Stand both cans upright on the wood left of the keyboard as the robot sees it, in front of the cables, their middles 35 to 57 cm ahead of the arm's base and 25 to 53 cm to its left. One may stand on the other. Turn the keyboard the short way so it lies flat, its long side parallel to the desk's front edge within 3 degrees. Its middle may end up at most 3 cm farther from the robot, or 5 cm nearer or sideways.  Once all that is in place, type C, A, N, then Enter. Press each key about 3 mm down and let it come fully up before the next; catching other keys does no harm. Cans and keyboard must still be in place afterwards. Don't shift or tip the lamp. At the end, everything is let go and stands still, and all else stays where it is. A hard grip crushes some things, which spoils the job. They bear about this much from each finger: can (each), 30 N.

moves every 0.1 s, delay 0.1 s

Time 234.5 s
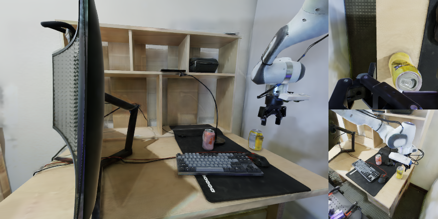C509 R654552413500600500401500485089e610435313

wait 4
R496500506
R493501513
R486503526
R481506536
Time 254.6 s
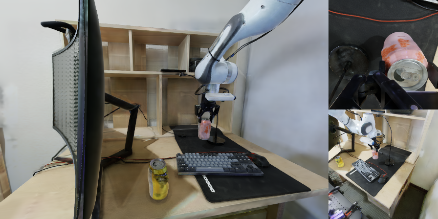C509 R566548422497599514401499485064e590431308

R502499498
R501502500
R500503501
R499502502
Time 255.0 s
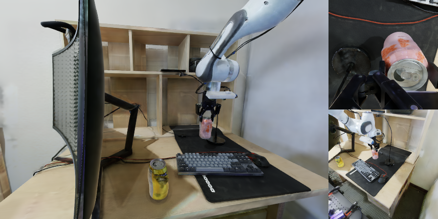C509 R567547421498599513401500486064e590430307

R499502503
R499501503
R499501503
R499501503
R499501503
R499501503
R490501497
R481501491
R461501476
R444501463
R430500450
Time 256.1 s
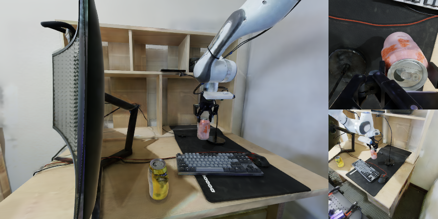C509 R561547418498599513401500486064e589430306

R425497444
R425495441
R428494441
R430494442503500501500
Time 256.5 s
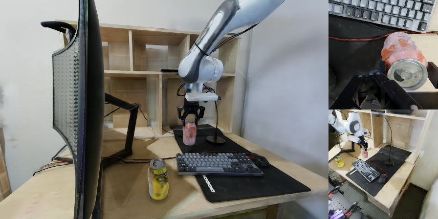C509 R537548404499599511401501485064e583428301

R430495443503500501500
R430495444
R429496445
R435501450
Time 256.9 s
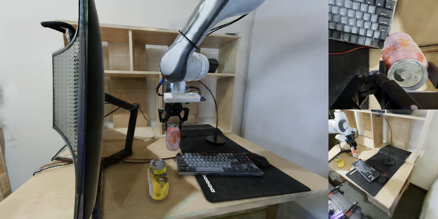C509 R513548387499599512401501485064e578427296

R441507454
R459528469
R474548482
R487554495
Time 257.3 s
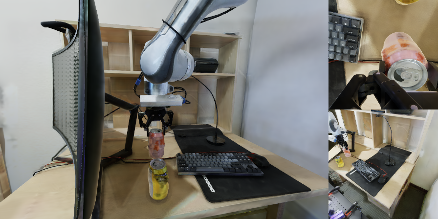C509 R496551373499599513401501485064e573428294

R494554501
R496541503
R496529503
R495514503
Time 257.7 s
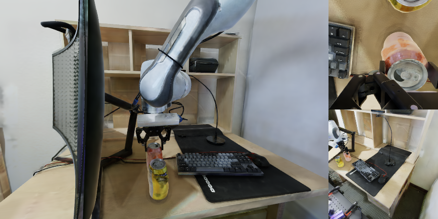C509 R495566372500599513401502485064e568433299

R494505503
R495503502501501502524
R495503502501501502524
R495503502501501502523
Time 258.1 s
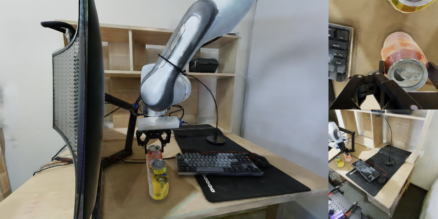C509 R495568372500599513401502485070e567434301

R495502502501500502514
R496502501501500501505
R497501501
R498500500
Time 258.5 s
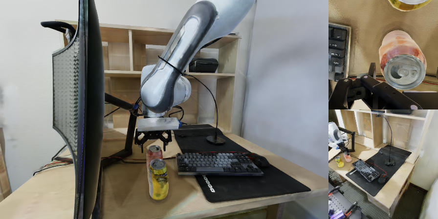C509 R494568373498599513401500486089e566435301

hold
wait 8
R500491500
R500482500499500500500
R502465500497500500500
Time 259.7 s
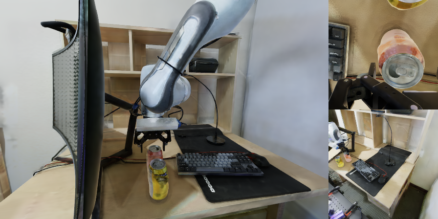C509 R493568373498599514401500486089e566434300

R506449499496500499500
R517452506494500499460
R527460512493499499460
R542483525492498499460
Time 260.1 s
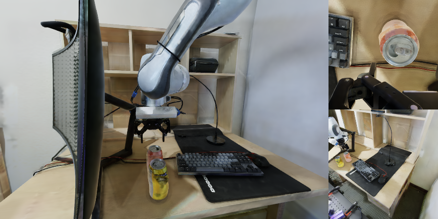C509 R494557377499599514401501488082e569432299

R552502534491498499460
R557516541490498499460
R558522546490498500460
R553523546491497500460
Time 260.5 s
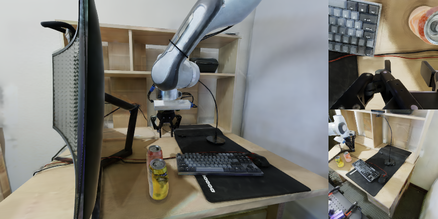C509 R511556389501600509401502488045e574432302

R547523544491497501460
R534518534492497501469
R523513525493498502478
R509507512494498502487
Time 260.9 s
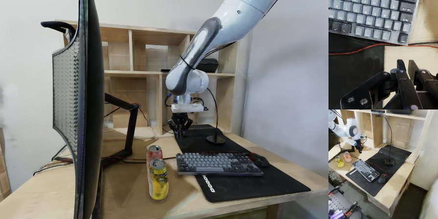C509 R528562402502600505401502488008e577436310

R500502503495498502500
R496499497496497502500
R495498495496497502500
R496498494496498502500
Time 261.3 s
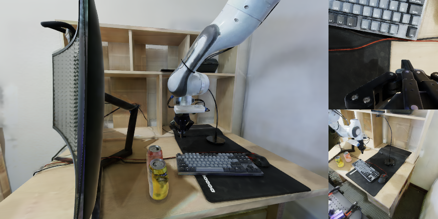C509 R530564406502600504401502488000e577438313

R496499493496498502500
R497499495496498502500
R498499496
hold
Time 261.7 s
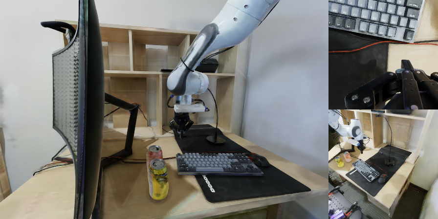C509 R529564404500600501401501486000e577438313

hold
hold
hold
hold
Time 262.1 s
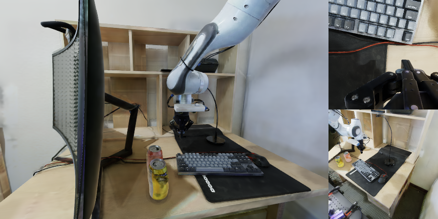C509 R529563404500600500401500485000e578438313

hold
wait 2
R499509502
R499519503
R499538506
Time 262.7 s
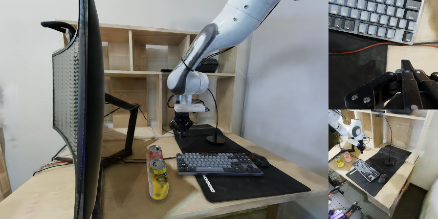C509 R529564404500600499401500485000e578439314

R498555510
R497560513
R497558514503500500500
R498548513504500500500
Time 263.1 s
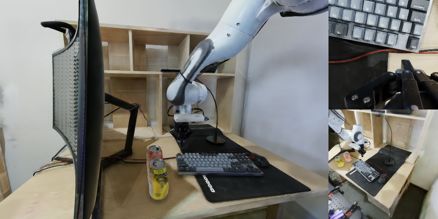C509 R529578404500600497401499486000e576445319

R498537512504500500500
R499521506504500500500
R500509499504499499500
R500500493504499499500
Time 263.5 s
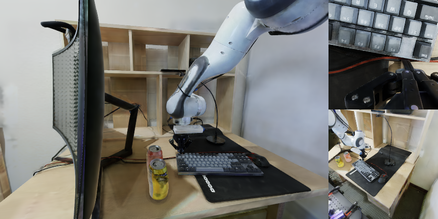C509 R528590404499600496401499486000e574452324

R500497488504499499500
R501496483504500499500
R502495479504500499500
R503494475503500499500
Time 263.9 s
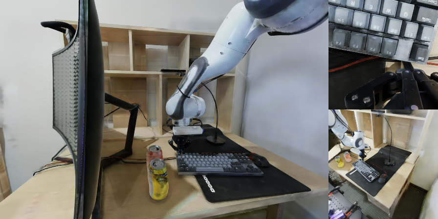C509 R527590403499600497401498485000e573452324

R503494471502500498500
R503495468
R502495466
R502495465
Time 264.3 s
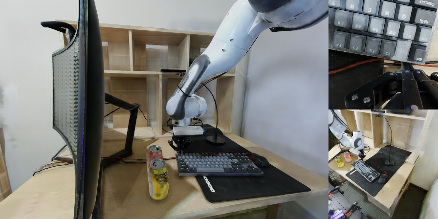C509 R526589401498600499401498485000e573450322

R501495463501502498500
R501495462501502498500
R501495462
R501496462
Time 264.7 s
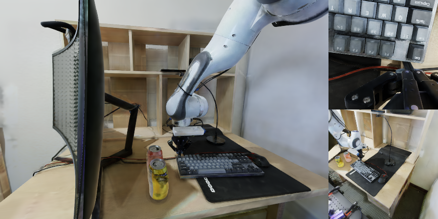C509 R526588397498600499401498485000e573447320

R501496463
R502497467
R503498471
R504499475
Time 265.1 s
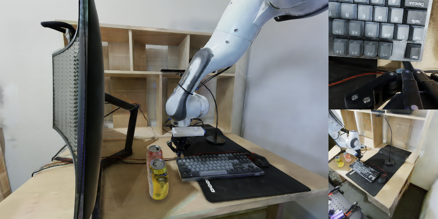C509 R525587393498600500401498485000e573445318

R505499477
R505500478
R505500478
R505500479
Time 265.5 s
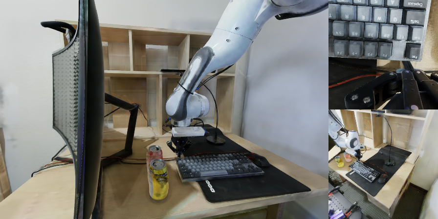C509 R524587392498600500401498485000e573444317

R505501481
R505502483
R506502484
R506503488
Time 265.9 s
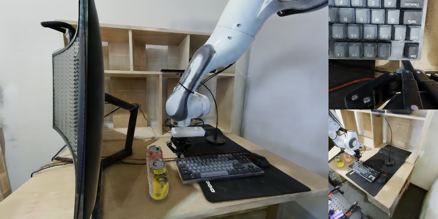C509 R524586390498600501401498486000e573443316

R507503491
R507504493
R507504495
R507504496
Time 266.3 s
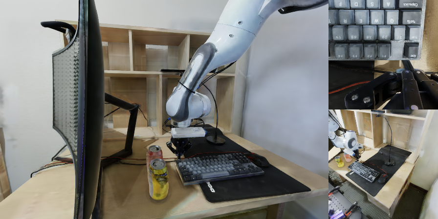C509 R524586388498600501401499486000e573442315

R506504496
R506504496
R506504496
R506504496
R506504496
R506504496
R506504496
R506504496
R505502505
R503501513
R503486514
R503471516
R509460508
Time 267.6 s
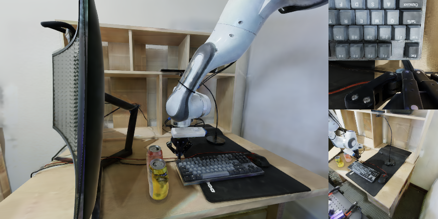C509 R524585388499600500401499486000e573441314

R514451501
R529459483
R543470465
R553481452
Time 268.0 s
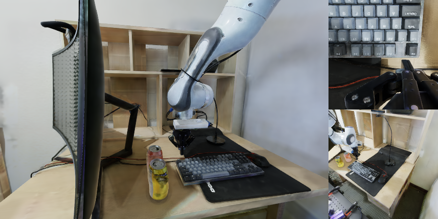C509 R528576384501600499401501486000e576435308

R555487449
R544488460503498503500
R533487473504498503500
R517486491504498504500
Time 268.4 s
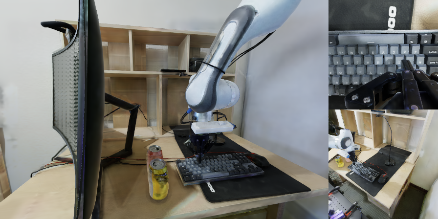C509 R544575366503600496401503487000e583427298

R506487505504498504500
R499489515504498504500
R496490520504498504500
R494492521504498504500
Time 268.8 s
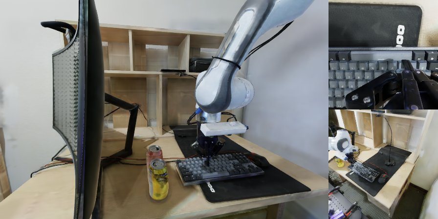C509 R548574360504600497401503487000e586424293

R494492521504498504500
R495493518502499503500
R496495514
R495497509
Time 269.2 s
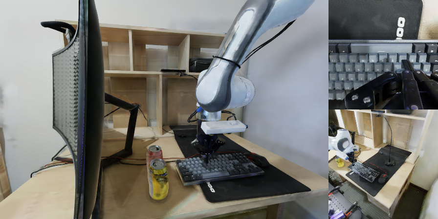C509 R548572364501600500401501486000e586423293

R496500504
R497502500
R499503498
R500503498
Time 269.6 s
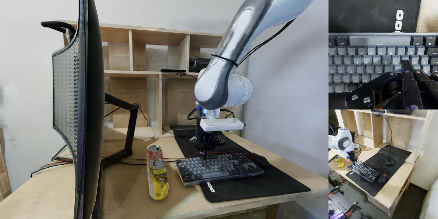C509 R547571366500600501401500486000e586424293

R500503498
R500502499
hold
hold
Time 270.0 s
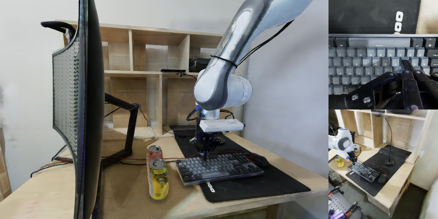C509 R547572366500600500401500486000e586424294

hold
hold
hold
hold
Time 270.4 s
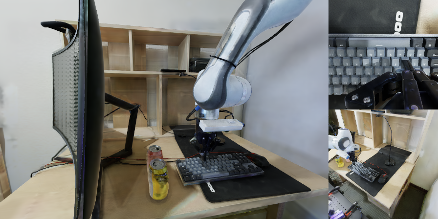C509 R547572366500600499401500486000e585424294

R501513496
R500527492
R500534493
R499536496
R499530498
R498522501503500501500
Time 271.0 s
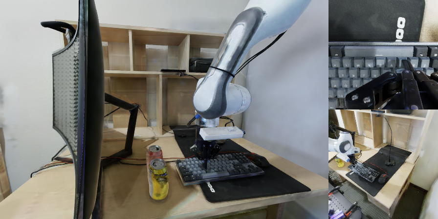C509 R547580363501600497401500486000e584427299

R498515503504500501500
R498510504504500501500
R498509504504500501500
R499509504504500500500
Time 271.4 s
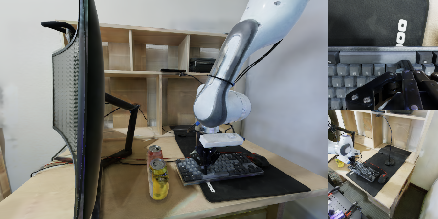C509 R547585363500600497401500486000e582429302

R499509504503500500500
R499509503503500500500
R498495504503500500500
R497481504503500500500
R482480506503500500500
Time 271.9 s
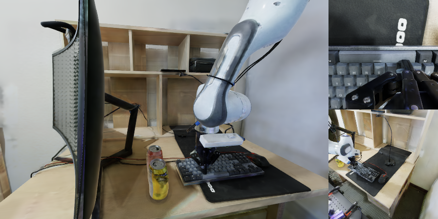C509 R547584363500600497401500486000e582429302

R469480507
R464484505
R468497504
R476510503
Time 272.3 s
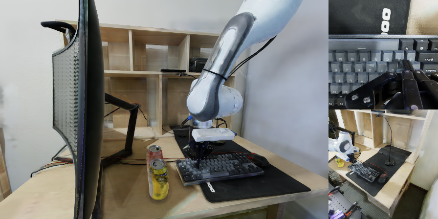C509 R539580366499600499401499485000e581429301

R488517503
R495519503
R499517504
R499513505
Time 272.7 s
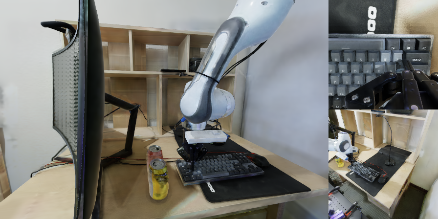C509 R534583365499600497401499485000e578431303

R499511505503501499500
R500510505504501500500
R500509505504500500500
R500509505504500500500
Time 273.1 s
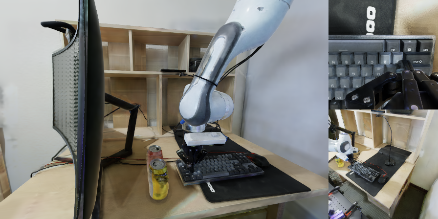C509 R534584365500600497401499486000e578432304

R505494505504500500500
R511480505504500500500
R525477505504500500500
R540476503503500499500
R550480498
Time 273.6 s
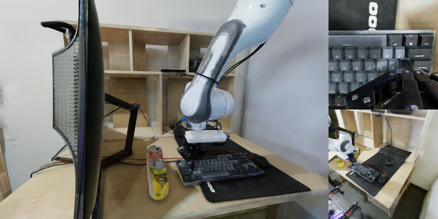C509 R536582367499600498401499487000e579431303

R556488494
R557494492
R554499491
R543505493502498500500
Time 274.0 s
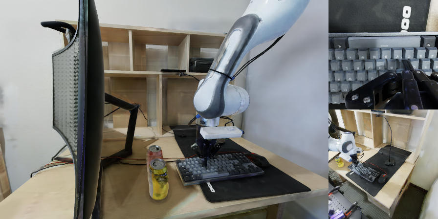C509 R551580368500600497401500487000e585428301

R532511494503498501500
R518512496504498501500
R509512496504499501500
R503511498504499501500
